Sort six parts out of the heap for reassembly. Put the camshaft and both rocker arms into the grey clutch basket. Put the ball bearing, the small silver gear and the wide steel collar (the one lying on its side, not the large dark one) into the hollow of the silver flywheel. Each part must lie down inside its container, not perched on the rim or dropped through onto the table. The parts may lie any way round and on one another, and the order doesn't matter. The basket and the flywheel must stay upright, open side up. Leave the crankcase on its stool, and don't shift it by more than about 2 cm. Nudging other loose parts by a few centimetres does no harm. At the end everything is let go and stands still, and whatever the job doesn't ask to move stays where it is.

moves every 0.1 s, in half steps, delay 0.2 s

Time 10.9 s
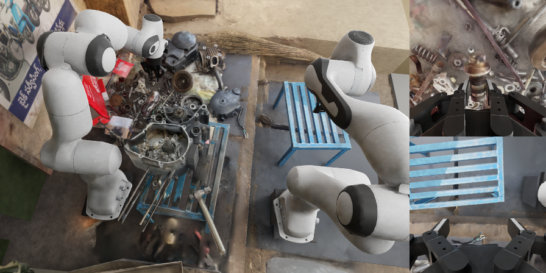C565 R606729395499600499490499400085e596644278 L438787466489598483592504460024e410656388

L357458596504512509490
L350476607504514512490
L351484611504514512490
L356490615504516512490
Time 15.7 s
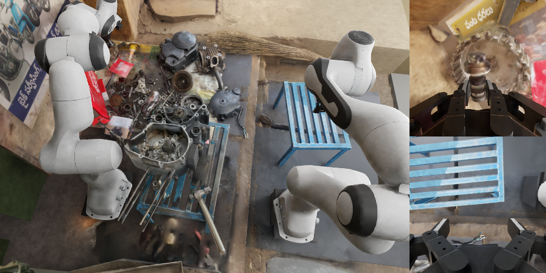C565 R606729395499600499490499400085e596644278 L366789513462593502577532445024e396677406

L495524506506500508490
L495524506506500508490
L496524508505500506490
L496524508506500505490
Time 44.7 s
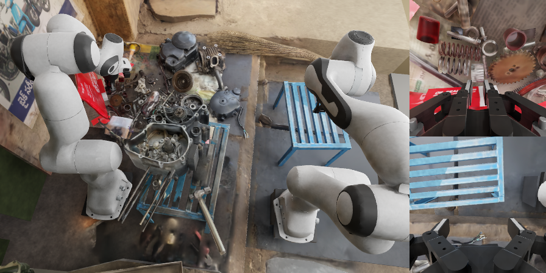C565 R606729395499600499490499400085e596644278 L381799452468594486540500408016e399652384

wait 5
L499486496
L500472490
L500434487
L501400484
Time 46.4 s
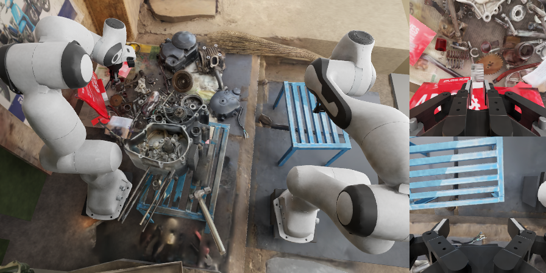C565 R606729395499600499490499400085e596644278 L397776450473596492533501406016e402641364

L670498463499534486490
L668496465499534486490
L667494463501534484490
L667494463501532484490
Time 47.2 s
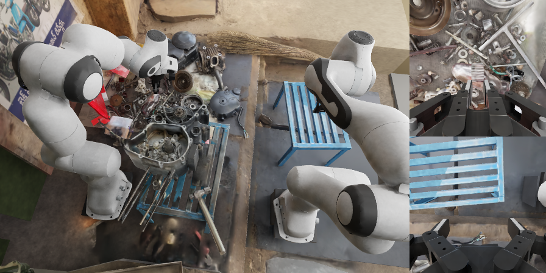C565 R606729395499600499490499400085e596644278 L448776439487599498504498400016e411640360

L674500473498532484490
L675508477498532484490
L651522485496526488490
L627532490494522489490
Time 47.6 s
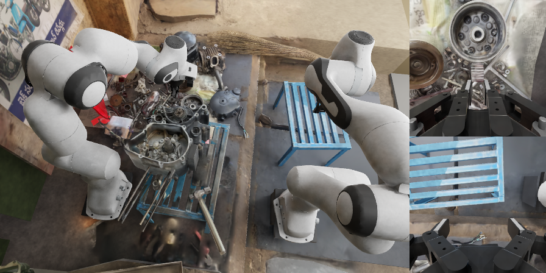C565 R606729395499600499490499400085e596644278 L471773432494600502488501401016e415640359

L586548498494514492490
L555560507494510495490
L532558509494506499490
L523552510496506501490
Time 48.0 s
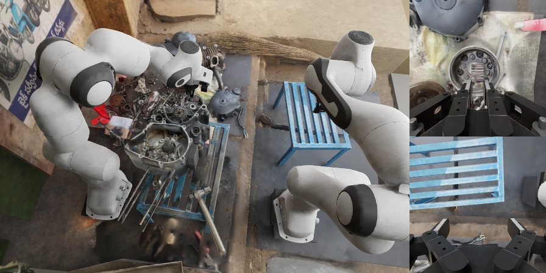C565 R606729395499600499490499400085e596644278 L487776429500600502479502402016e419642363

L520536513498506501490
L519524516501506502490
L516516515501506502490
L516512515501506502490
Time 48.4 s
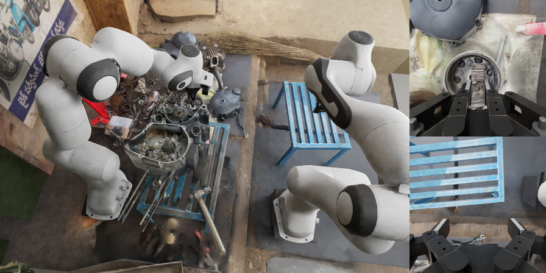C565 R606729395499600499490499400085e596644278 L488781428501600500480500402016e421645367

L515512514500506503490
L515512514500506503490
L514512512500506503490
L510512507
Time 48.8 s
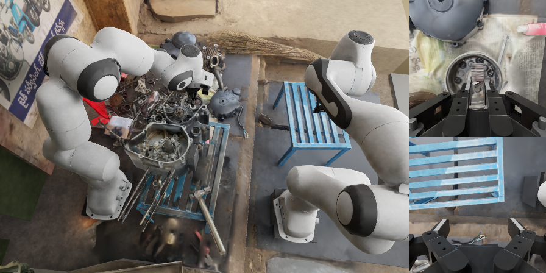C565 R606729395499600499490499400085e596644278 L489781429501600500479500402016e421645368

L505508504
hold
L496498498
L496494498
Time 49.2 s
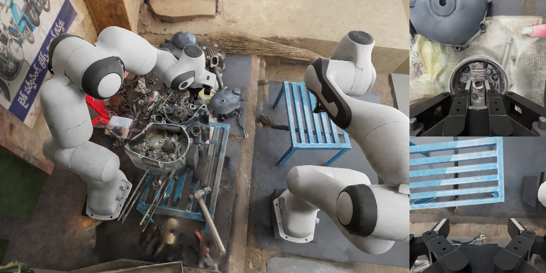C565 R606729395499600499490499400085e596644278 L491784430501600500477500403016e423647370

L496492498
L496492498
L496494498
L495494496
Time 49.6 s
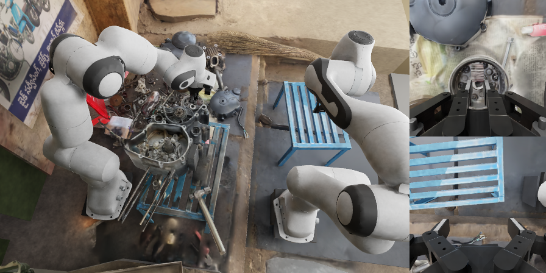C565 R606729395499600499490499400085e596644278 L491784430500600499477499403016e423647371

L495494496
L495494496
L495494496
L495502496
L494510495
L492518496
L491524494
L493528498
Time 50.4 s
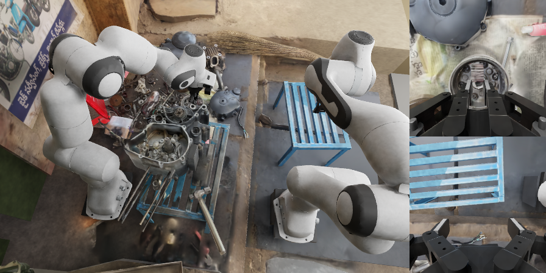C565 R606729395499600499490499400085e596644278 L491784430500600499477499403016e423647370

L496530498
L502530499
L506532501
L508532501
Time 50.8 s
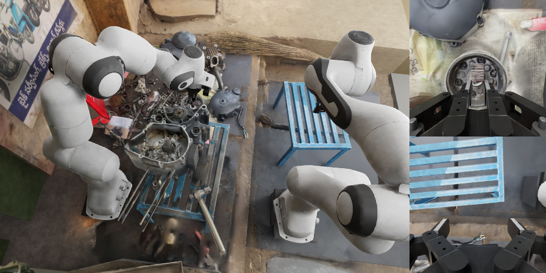C565 R606729395499600499490499400085e596644278 L488785430498600499476499403016e423647371

L511534502
L511536502
L511536502
L511538502
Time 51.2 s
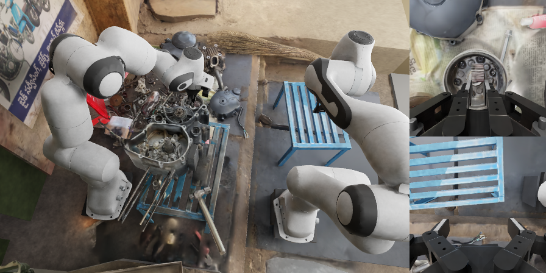C565 R606729395499600499490499400085e596644278 L488786430498600499475499403016e423647371

L512536503
L512536503
L512536503
L514532502
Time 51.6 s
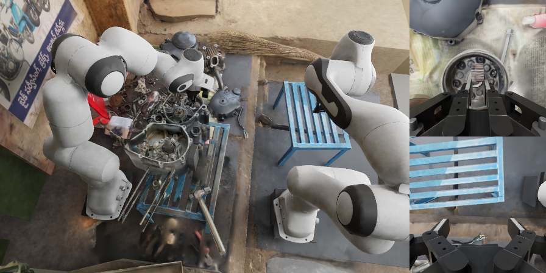C565 R606729395499600499490499400085e596644278 L488788430498600499475499403016e423648372

L514528502
L514526502
L512522503
L514522505502496496514
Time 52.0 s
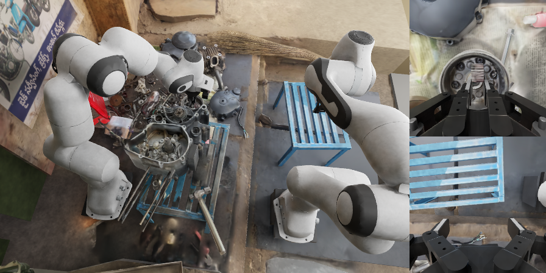C565 R606729395499600499490499400085e596644278 L488790429498600499475499403016e424649373

L510520503500496497507
L507516502500498497507
L505510504
L504502505
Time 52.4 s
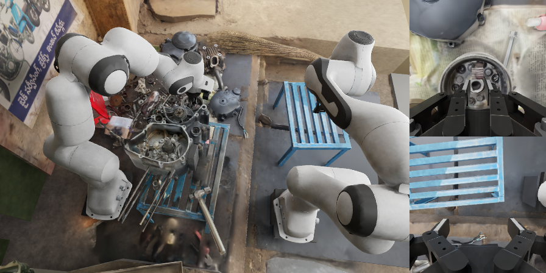C565 R606729395499600499490499400085e596644278 L489792429500600500477500403024e425650374

L502496503
L502494503
L501494502
hold
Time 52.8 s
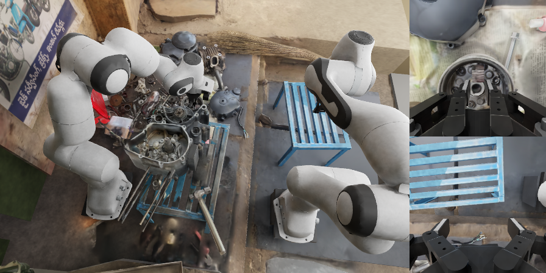C565 R606729395499600499490499400085e596644278 L489793430501600500477500403023e425651375

hold
hold
hold
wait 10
L500484500
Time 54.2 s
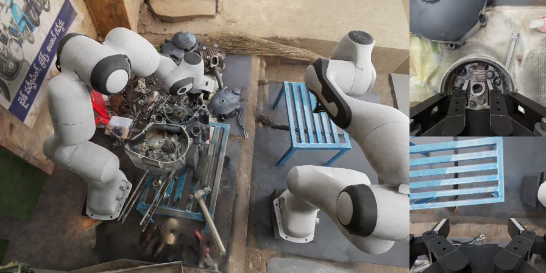C565 R606729395499600499490499400085e596644278 L489793430500600500477500403023e425650375

L500470500
L494446502500496500500
L490428503499494498500
L463438507496478491506
L441454511491464484506
L406478518486446475513
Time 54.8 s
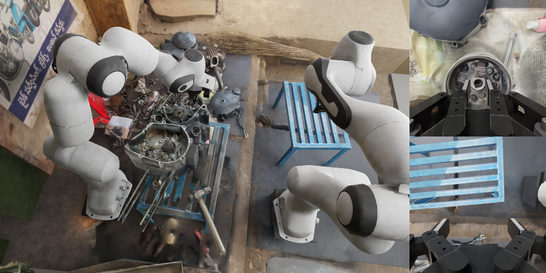C565 R606729395499600499490499400085e596644278 L489787431499600501478501402023e423648372

L380496520484436472507
L383508520487438472507
L394512519491444474500
L430522510496462481500
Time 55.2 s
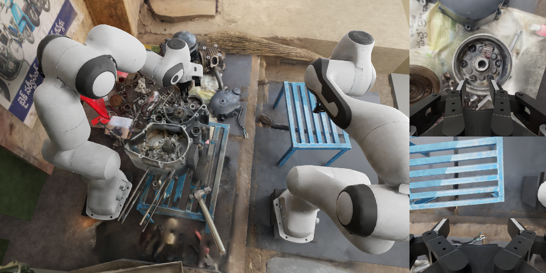C565 R606729395499600499490499400085e596644278 L478782434509599495505494400036e418644368

L461532501500476487500
L486542498503488490500
L499550496502494493500
L504552499502496493500
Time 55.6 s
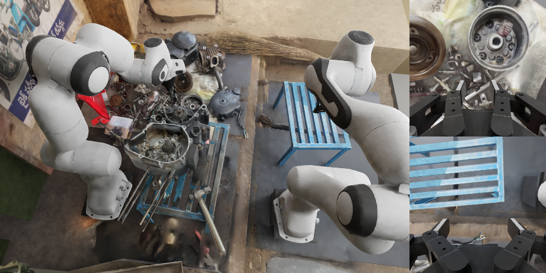C565 R606729395499600499490499400085e596644278 L466785436517598493524489403036e413644368

L504552505502496493500
L504542505502496493500
L502532506501496494500
L502522506501498494500
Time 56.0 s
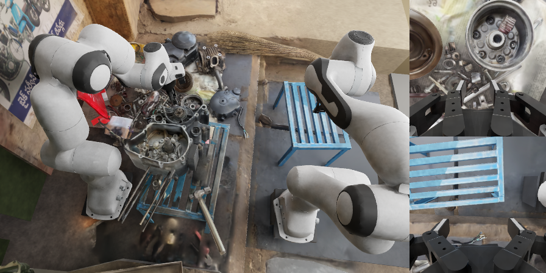C565 R606729395499600499490499400085e596644278 L466789435518598494525490404036e414645370

L502516509501498494500
L503514510504498495500
L503514510504498495500
L503514508
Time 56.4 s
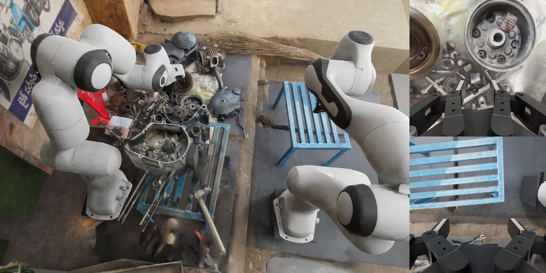C565 R606729395499600499490499400085e596644278 L466791435518598494525489404036e414646372

L501514504
L500510500
L500504500
hold
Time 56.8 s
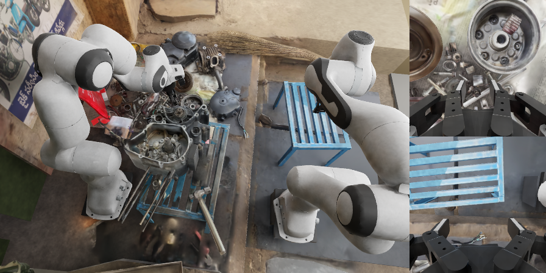C565 R606729395499600499490499400085e596644278 L467792436520598495526490404036e414646373

L500496503
L500494503
L498494501
L498494501
L498494501
L500494500
L500496500
L499496498
L499496498
L499496498
L499502496501500504491
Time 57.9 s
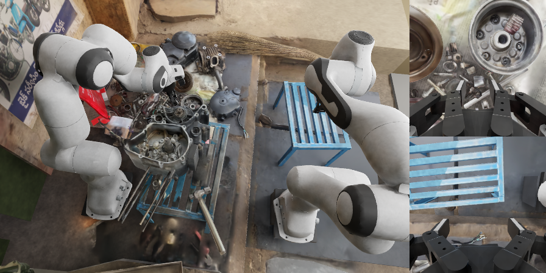C565 R606729395499600499490499400085e596644278 L467793436520598495526490404036e414647374

L501506494500500507491
L501512492503500510492
L501516492504500515500
L501520492504498515500
L501522494503498510500
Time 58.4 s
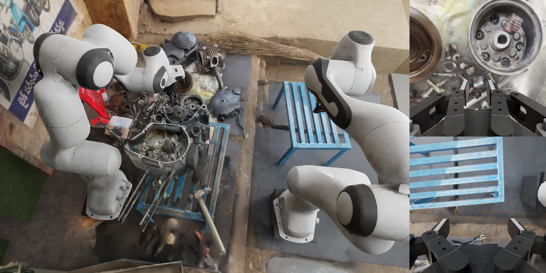C565 R606729395499600499490499400085e596644278 L467793436519598496526491404028e415647374

L499524496503498508500
L497526500502500506500
L496530501502500506500
L496534501502500506500
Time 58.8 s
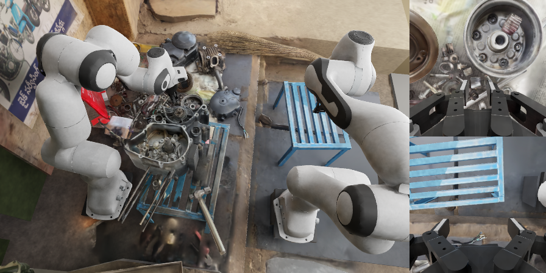C565 R606729395499600499490499400085e596644278 L468794435516599496526492404028e416647374

L498536501502498506500
L500536500504498505500
L503536500
L503534500
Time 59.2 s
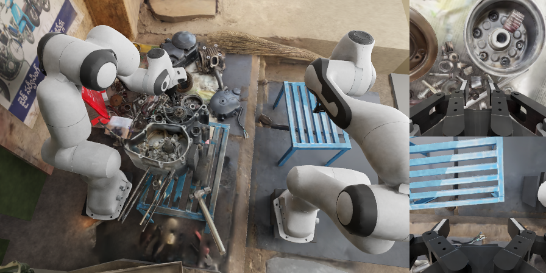C565 R606729395499600499490499400085e596644278 L467795435516599496526492404028e416648375

L500530500
L500526500
L498522501
L500520503
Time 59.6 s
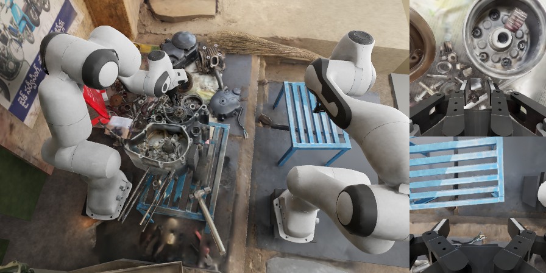C565 R606729395499600499490499400085e596644278 L468797435516599496526492404028e417648376

L500520503
L500520503
L501518502
L503514500
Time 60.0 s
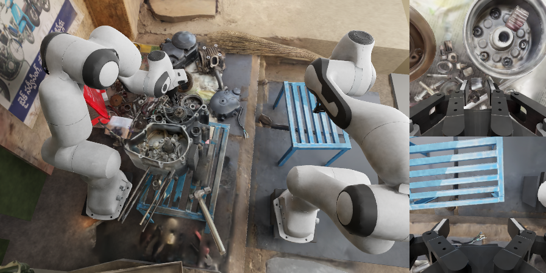C565 R606729395499600499490499400085e596644278 L467798435515599497526493404028e417649376

L503508500
L502502503
L501498504
L499496506
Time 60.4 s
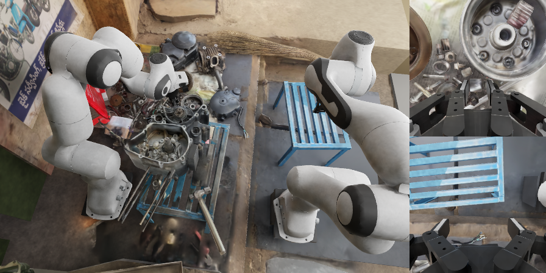C565 R606729395499600499490499400085e596644278 L467800434514599498527494404028e419650378

L500496503
hold
hold
hold
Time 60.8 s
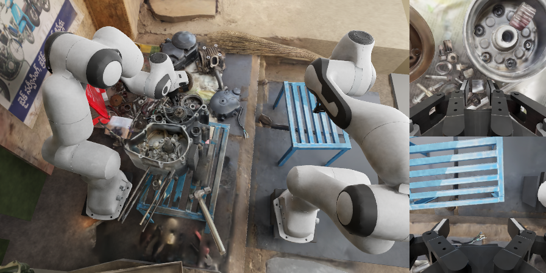C565 R606729395499600499490499400085e596644278 L468800435514599498527494404028e419650378

hold
L498500497498502501472
L498500497498502501472
L498500497498500501473
L498500497498500501483
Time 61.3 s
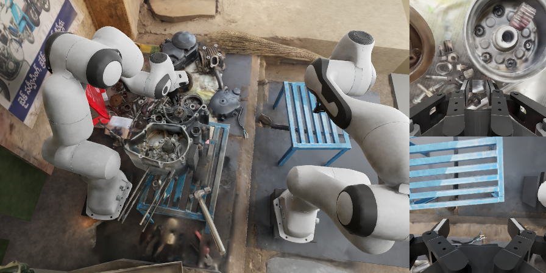C565 R606729395499600499490499400085e596644278 L468800435514599498527494404022e419650378

L499500498498500501483
L499500498498500501483
hold
hold
hold
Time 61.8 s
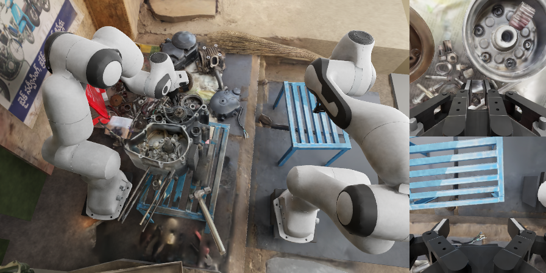C565 R606729395499600499490499400085e596644278 L468800435514599498526494404017e419650378

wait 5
L496484495
L493468490
L493432488
L490394487
L500366490
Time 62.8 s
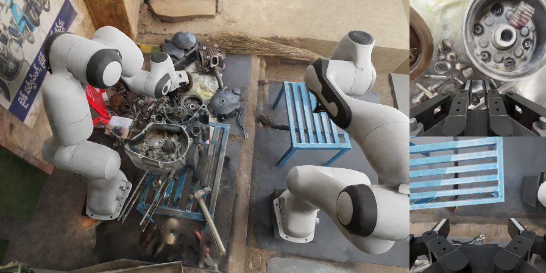C565 R606729395499600499490499400085e596644278 L467799435513599496526493404017e418649376

L509350488504498499490
L542374476505496506490
L571406467505494514490
L586454461506496518490
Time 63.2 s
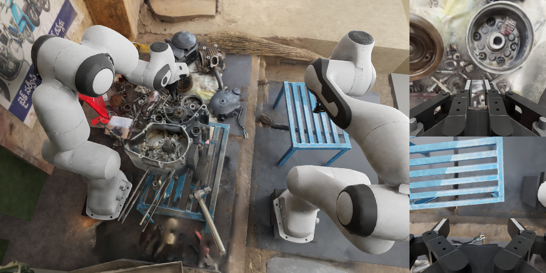C565 R606729395499600499490499400085e596644278 L468784435511599496526494404017e416644367

L591490462506498518490
L565522474503500510490
L540544487
L518550501
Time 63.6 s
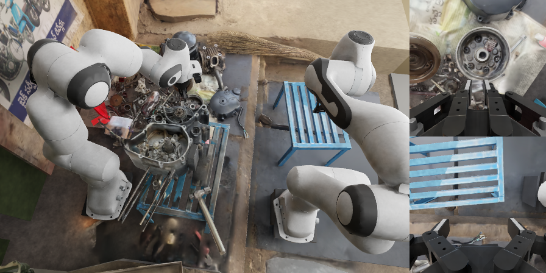C565 R606729395499600499490499400085e596644278 L478775430501600500529500404017e417641360

L509546508
L511532512
L514518512
L516506511
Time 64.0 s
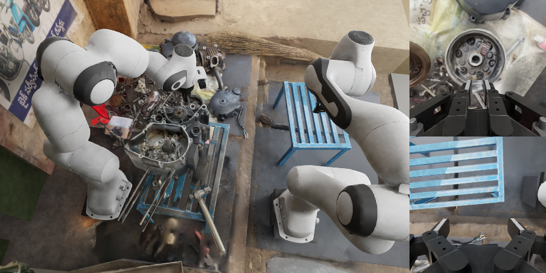C565 R606729395499600499490499400085e596644278 L480781428498600499529499404017e420643363

L517500510
L514500509
L513500508
L512502506
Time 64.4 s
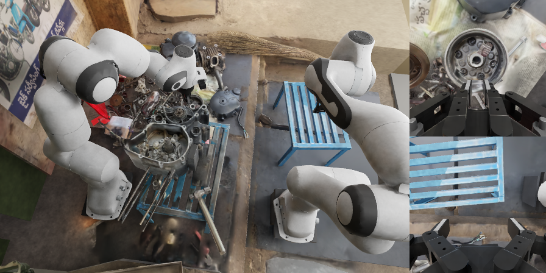C565 R606729395499600499490499400085e596644278 L480782428498600499529499404017e420644365

L510504503
L507504500
L504504499
hold
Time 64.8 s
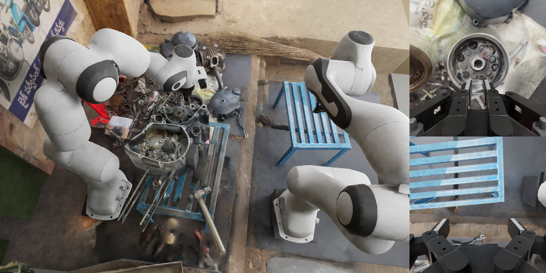C565 R606729395499600499490499400085e596644278 L482782429500600500529500404017e420644365

hold
hold
hold
hold
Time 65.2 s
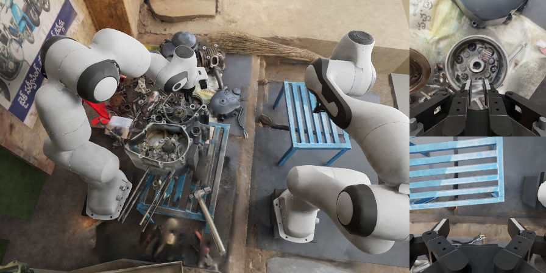C565 R606729395499600499490499400085e596644278 L482783429500600500528500404017e421644366

hold
hold
hold
hold
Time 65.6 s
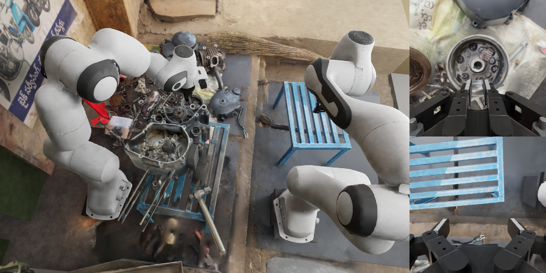C565 R606729395499600499490499400085e596644278 L482783429500600500529500404017e420644366

L499506498
L499512498
L499520498
L500524497
L500526497
L500526500
L500522500
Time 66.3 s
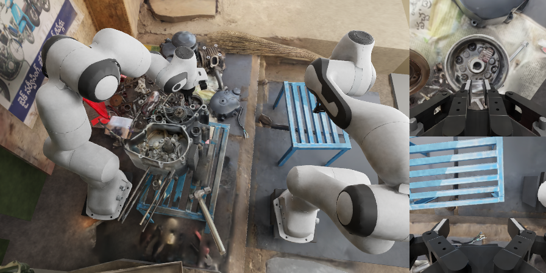C565 R606729395499600499490499400085e596644278 L482785429500600500528500404017e421645367

L498518501
L497516502
L498514504
L496514505
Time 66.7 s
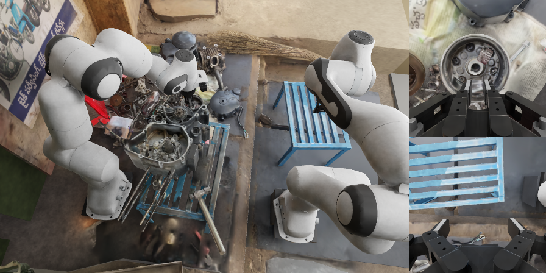C565 R606729395499600499490499400085e596644278 L482788428501600499528499404017e422646369

L496516505
L498516504
L498516504
L498516504
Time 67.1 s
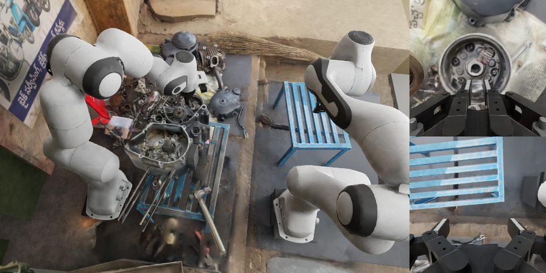C565 R606729395499600499490499400085e596644278 L482789428501600499528499404017e422647370

L498516504
L498512504
L501510504
L501506504
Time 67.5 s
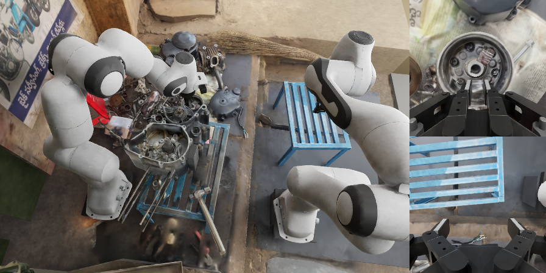C565 R606729395499600499490499400085e596644278 L482791428501600499528499404017e423647371

L501504504
L501502504501498502514
L501502504501498502507
L501502504501498502507
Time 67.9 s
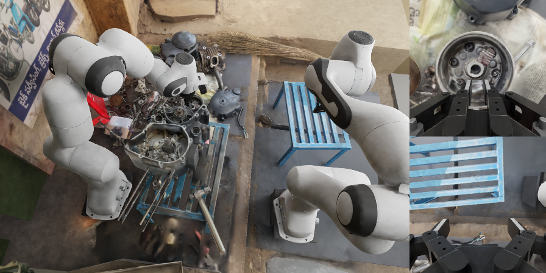C565 R606729395499600499490499400085e596644278 L482792428501600499528499404017e423648372

hold
hold
hold
hold
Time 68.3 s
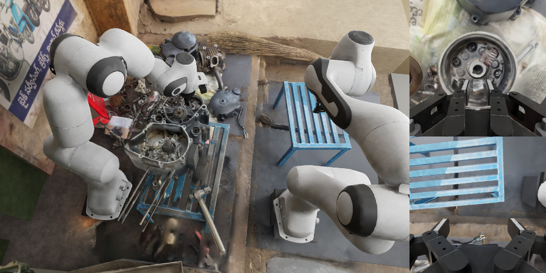C565 R606729395499600499490499400085e596644278 L482792429500600500529500404024e423648372

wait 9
L499486498
L499472498
L492450499500504500500
L482428499500508500500
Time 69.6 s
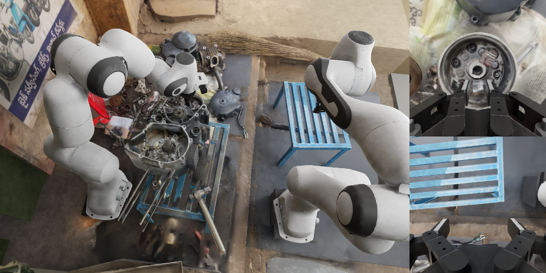C565 R606729395499600499490499400085e596644278 L482792429500600500529500404024e423648371

L447430499498524501494
L414440502498538501494
L371460504497556500487
L338476501494568499492
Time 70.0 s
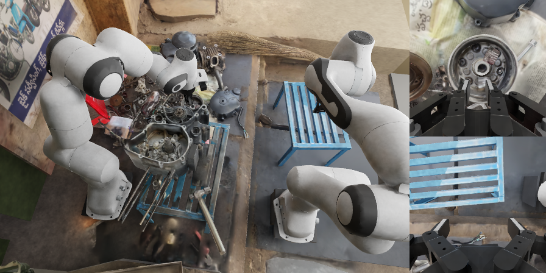C565 R606729395499600499490499400085e596644278 L481786432500600502522502403021e421646369

L322484498494576499482
L320486499496578498489
L326484500499580496490
L330484502501582494500
